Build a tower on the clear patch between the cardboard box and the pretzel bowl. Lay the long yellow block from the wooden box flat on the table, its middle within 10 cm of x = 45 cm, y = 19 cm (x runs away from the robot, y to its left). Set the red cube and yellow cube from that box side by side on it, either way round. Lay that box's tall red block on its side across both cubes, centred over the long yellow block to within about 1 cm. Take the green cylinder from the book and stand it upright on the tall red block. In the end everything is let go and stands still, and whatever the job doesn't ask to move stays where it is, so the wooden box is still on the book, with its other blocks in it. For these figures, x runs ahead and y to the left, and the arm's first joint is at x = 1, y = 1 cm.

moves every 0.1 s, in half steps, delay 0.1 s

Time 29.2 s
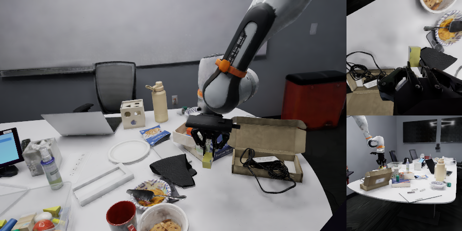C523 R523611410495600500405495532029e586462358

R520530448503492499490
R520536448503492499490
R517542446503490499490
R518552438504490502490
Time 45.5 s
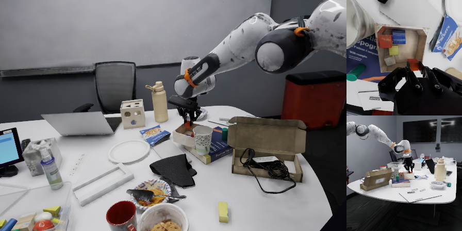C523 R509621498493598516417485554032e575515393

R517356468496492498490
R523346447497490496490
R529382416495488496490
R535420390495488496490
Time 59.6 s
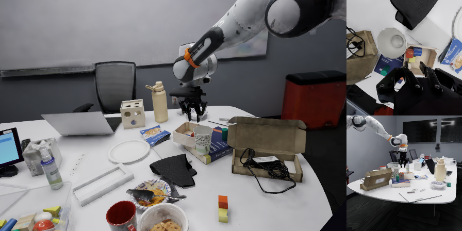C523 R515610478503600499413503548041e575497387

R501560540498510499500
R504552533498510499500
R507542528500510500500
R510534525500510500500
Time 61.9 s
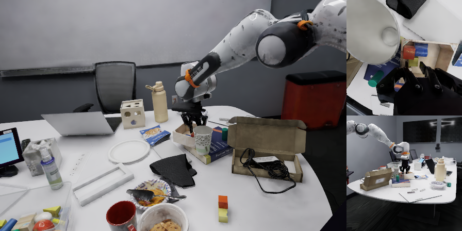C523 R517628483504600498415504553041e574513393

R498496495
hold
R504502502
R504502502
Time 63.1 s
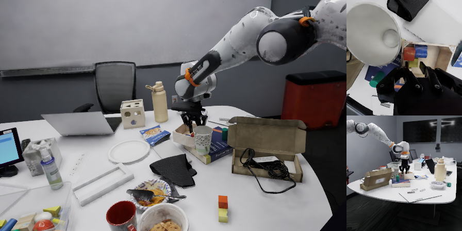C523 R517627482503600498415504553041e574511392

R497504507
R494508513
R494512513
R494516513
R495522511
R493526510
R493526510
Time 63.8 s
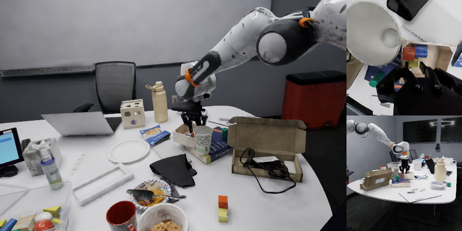C523 R517628482503600498415504553041e574512392

R493526510
R495522506
R498520504
R498516504
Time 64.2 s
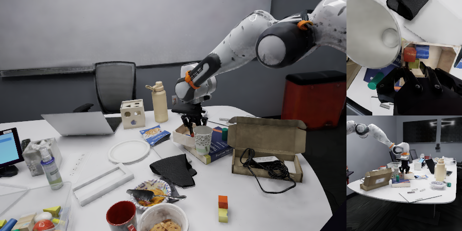C523 R517630482504600498415504553041e574513393

R498514504
R498512504
R498512504
R496512503
R496512503
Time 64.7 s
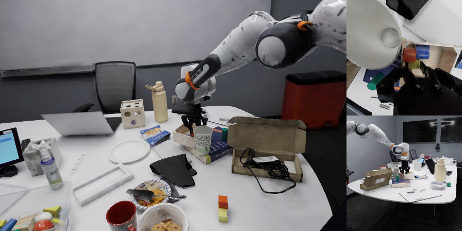C523 R517631482504600498415504553041e574513393

R496508503
R496504503
R496500505
R496498505
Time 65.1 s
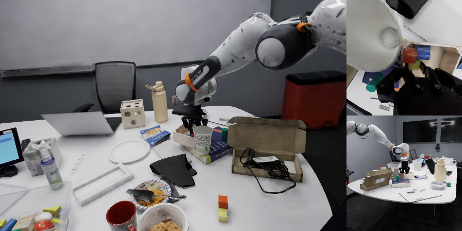C523 R517632482504600498415504553041e574514393

R496498503
hold
hold
hold
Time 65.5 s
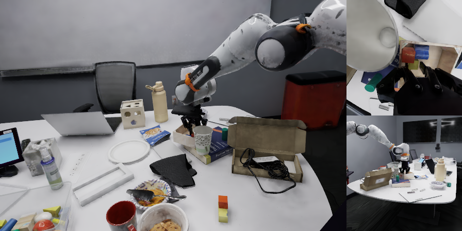C523 R516632482503600499415503553041e574515393

hold
R502500496498500499460
R502500496498500499460
R502500496498500499463
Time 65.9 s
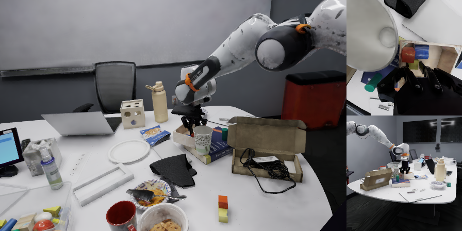C523 R516632482503600499415503553033e574515393

R502500496498500499471
R501500498498500499471
R501500498498500499471
hold
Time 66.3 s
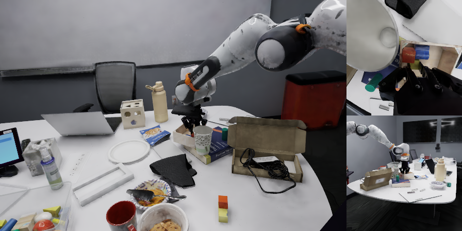C523 R517632482504600498415504553029e574515393

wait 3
R503484495
R507470490
R507458490
R507450490
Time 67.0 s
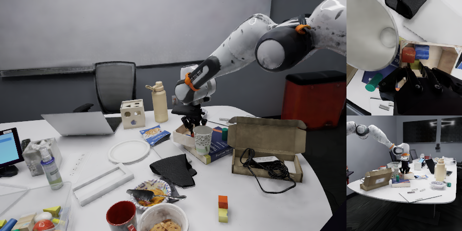C523 R516631482504600498415504553029e574515393

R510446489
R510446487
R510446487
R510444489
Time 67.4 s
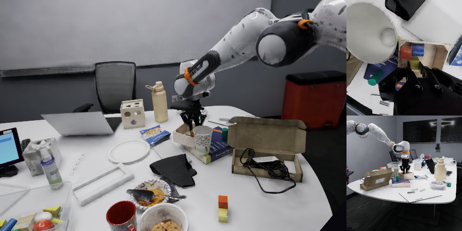C523 R515626483503600499415503553029e574512393

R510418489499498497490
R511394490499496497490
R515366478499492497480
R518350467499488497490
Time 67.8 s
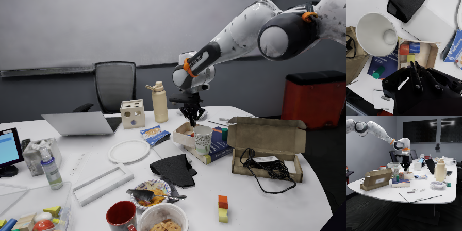C523 R514616484503600499415503553005e575507392

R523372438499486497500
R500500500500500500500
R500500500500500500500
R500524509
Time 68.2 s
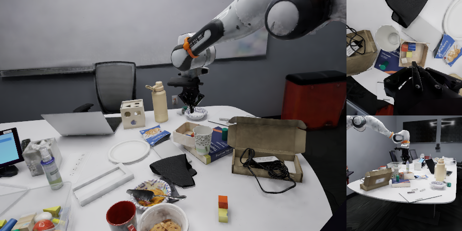C523 R514600483502600499414502551000e577497389

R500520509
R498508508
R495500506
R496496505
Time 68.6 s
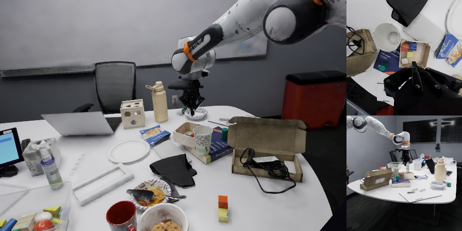C523 R514603484502600498414503551000e577499390

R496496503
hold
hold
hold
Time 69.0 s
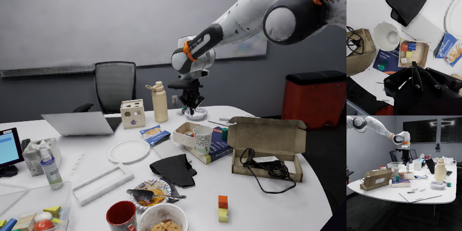C523 R514602484502600499414502551000e576500390

hold
R501520498
R504538497501502503500
R504566497503504504540
R503588499506506507540
R503578499506504507537
R500572500504504506527
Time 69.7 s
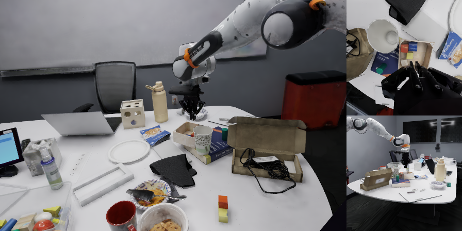C523 R515611484501600500415501553018e576503391

R497560501504502506518
R496540500502502505508
R495538502
R495534502
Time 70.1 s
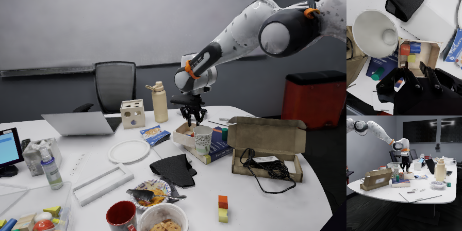C523 R515620484501600500416500554041e575507392

R492530503
R491530505502502505500
R488526506502500505500
R488524507502500505500
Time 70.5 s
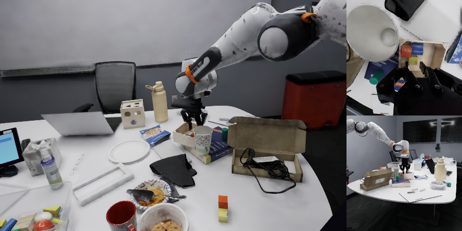C523 R516625483501600500416501554041e575509392

R488522507502500505500
R488516507502500505500
R492510503502500505500
R495504497502502505500
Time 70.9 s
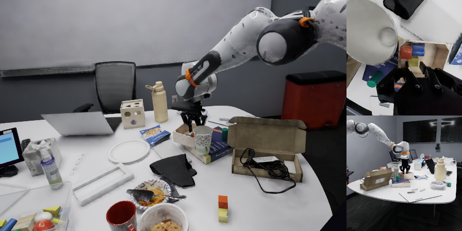C523 R516628483501600500416501554041e574511392

R495502496502502505500
R495500496502500505500
R498502495
R498502495
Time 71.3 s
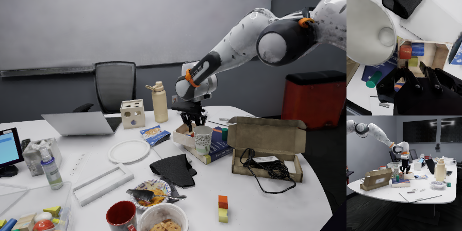C523 R516628484501600501416500554041e574512393

R499500493
R496500494
R497500492
R498496490
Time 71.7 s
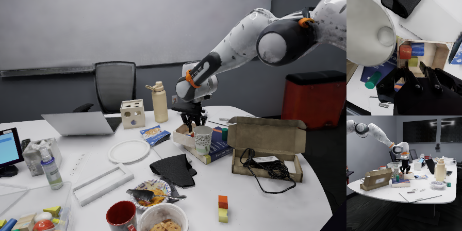C523 R515629484500600502416499554041e574511392

R499492493
R503490495
R502492496
R503496499
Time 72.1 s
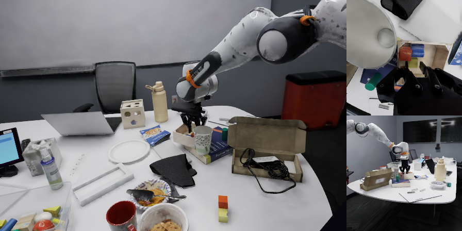C523 R515628483499600502416498554041e575510392

hold
hold
hold
hold
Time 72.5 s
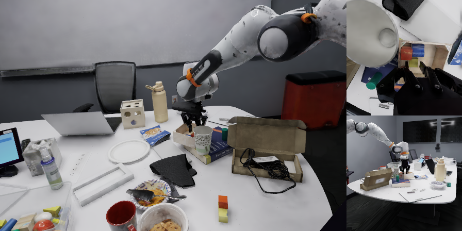C523 R515628483499600501416498554041e575510392

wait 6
R494504508
R491508514
R491514514
R492518512
R494522508
R494522508
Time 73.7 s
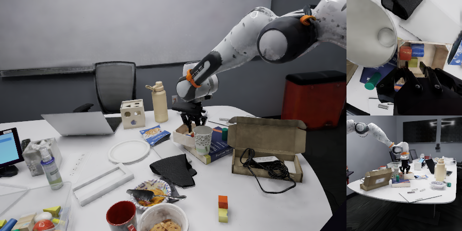C523 R515629483498600501416498554041e575511393

R495520506
R495520506
R496516503
R497514501
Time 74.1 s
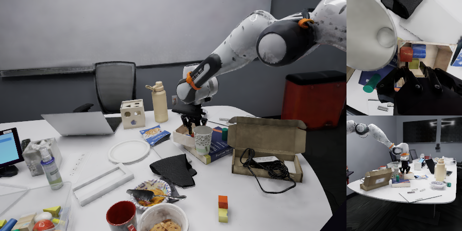C523 R515631483499600501416498554041e575512393

R496510503
R496508503
R498506504
R498506504
R498506504
R498506504
R496506503
R496504503
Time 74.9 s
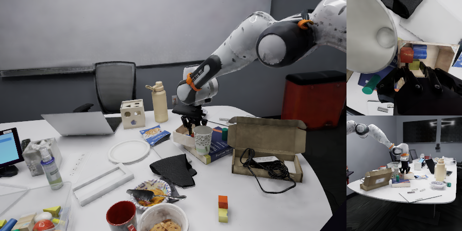C523 R515632483499600501416498554041e575513393

R496502503
R496500503
R498500504
hold
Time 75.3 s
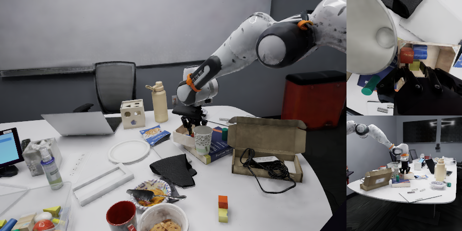C523 R515633483499600501416498554041e575513393

hold
hold
hold
hold
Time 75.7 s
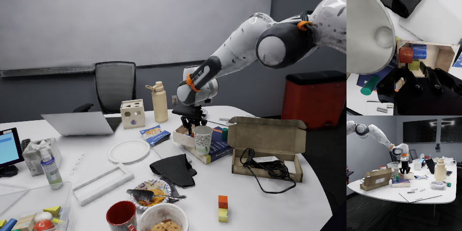C523 R515633483498600502416498554041e575514393

hold
hold
R501498498500502500460
R501498498500502500460
R501498498500502500463
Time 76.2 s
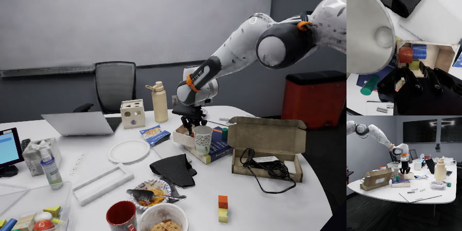C523 R515633484498600502416498554033e575514393

R501500498500500500471
R501500498500500500471
R501500498500500500471
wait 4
R505484494
R508470488
R508458488
R508450488
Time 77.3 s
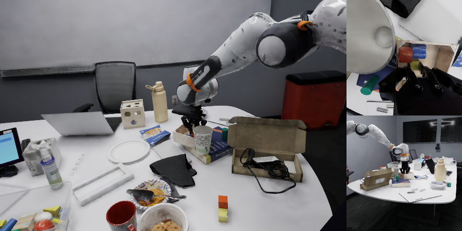C523 R515632484498600502416497554029e575513393

R507446490
R505448489
R505448489
R505446489
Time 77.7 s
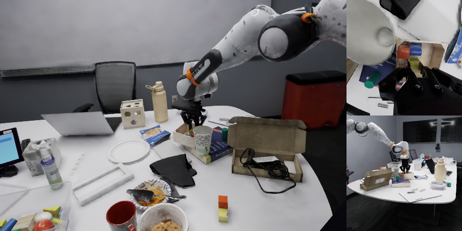C523 R514626485497600503416496554029e575509392

R508420488495498496490
R510392487495494496490
R514364476496492494490
R520348463496488494490
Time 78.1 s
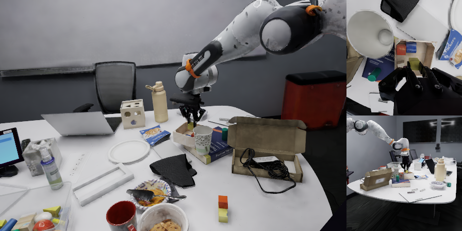C523 R513616486496600503416495554029e576504391

R526372435495486491490
R534404410495486491490
R537434394496486489490
R540464384498486490490
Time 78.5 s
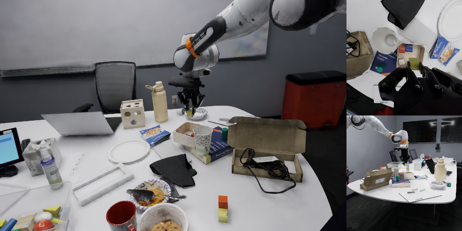C523 R512598480495600502414495551029e578491386

R541480382500486491490
R540488384501486494490
R537490413503488495490
R536488415503488495490
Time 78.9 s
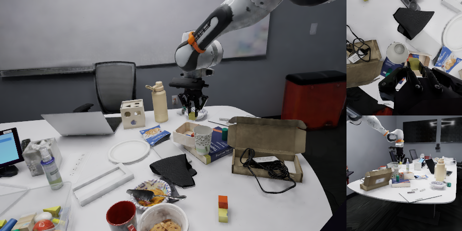C523 R514596465497600499412497547029e580480379

R535486413504488495490
R534486401504488495490
R531486422504490495490
R530486419504490497490
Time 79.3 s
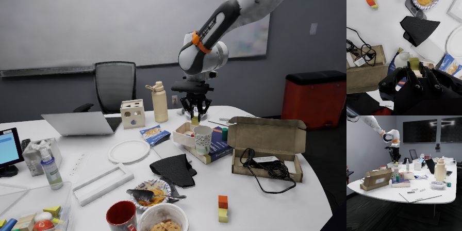C523 R516597454498600499410498544029e582473373

R531490417504490497490
R531494406504490497490
R528492427504492495490
R527494424506492496490
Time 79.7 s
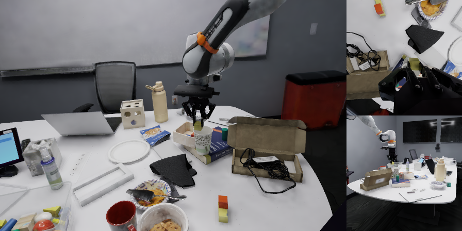C523 R518597442498600498408499540029e585468368

R527498420505492498490
R528502409505492498490
R525498430504494497490
R524500427504494497490
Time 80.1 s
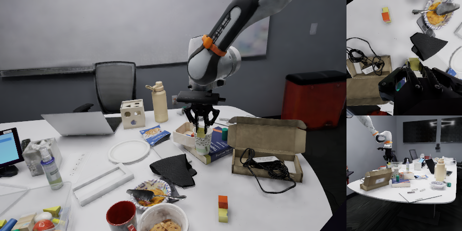C523 R519599431498600498407499536029e586464363

R525504425505494498490
R525510415505492498490
R523504433505494498490
R523506429505494498490
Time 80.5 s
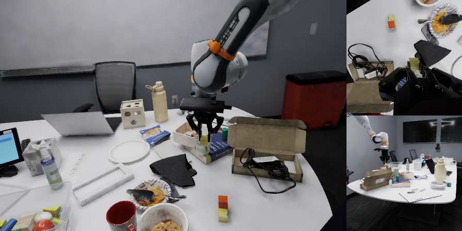C523 R521602420498600498406499533029e588461359

R521508428505494498490
R522514417505494498490
R519508436505494498490
R518510433505494498490
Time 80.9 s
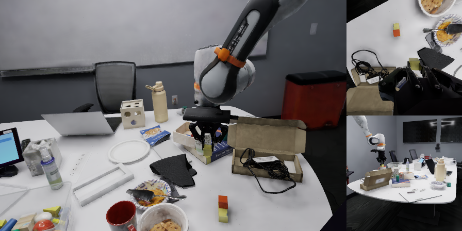C523 R522605409499600499405499530029e588460356

R520512430504494500490
R521518419504494500490
R517510437503494499490
R516510434503494499490
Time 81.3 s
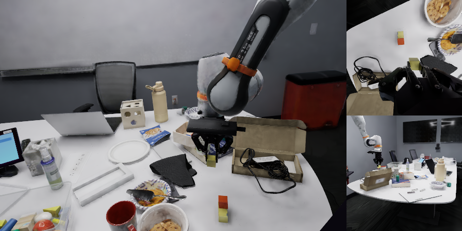C523 R524609398499600499404499527029e588459354

R517512433504494500490
R517518422504492500490
R516512439504494500490
R515518436504494500490
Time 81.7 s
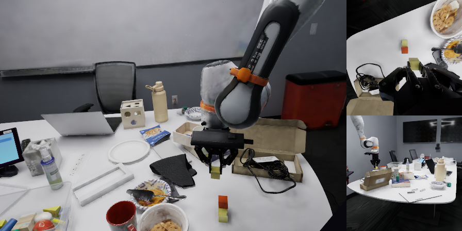C523 R526614386500600499403500523029e587459351

R514528438504494500490
R515538432503492499490
R511558439503492499490
R508568455503492499490
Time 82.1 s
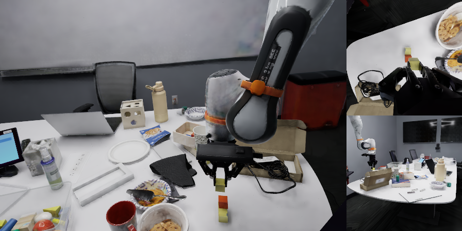C523 R527618378500600499402500521029e585460350

R505570471503494499490
R502566486
R498556495
R493546501
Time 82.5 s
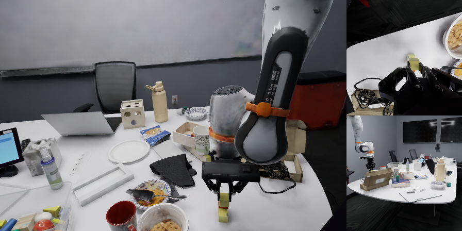C523 R529627373500600499402500518029e579464350

R489534504
R487530505
R488526503
R489526504
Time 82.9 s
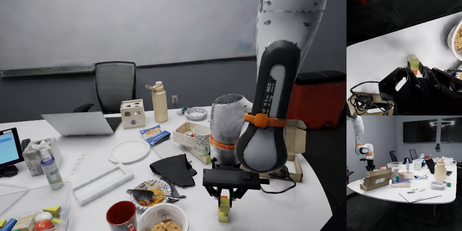C523 R529631372500600499402500518029e575467352

R490526502
R490526502
R490522502
R490516502
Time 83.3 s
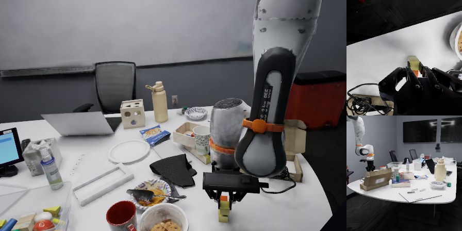C523 R529634372500600499402500518029e573469353

R490510502
R490506502
R490504502
R492504503
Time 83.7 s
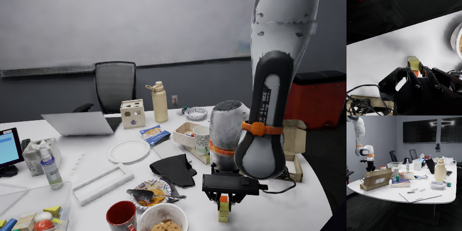C523 R529635372500600499402500518029e572471353

R496504505
R501504507
R504502506
R502500505
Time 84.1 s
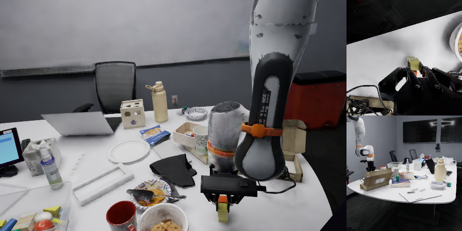C523 R528636373500600500402500518029e571471353

hold
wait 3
R503502504
R504508506
R506508507
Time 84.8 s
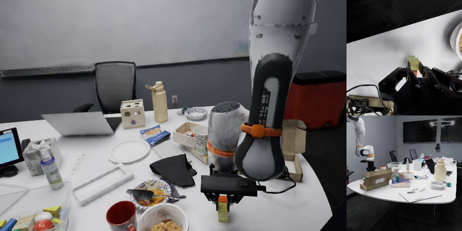C523 R528636373500600500402500518029e571471353

R504510506
R500512504
R500510504
R499508502
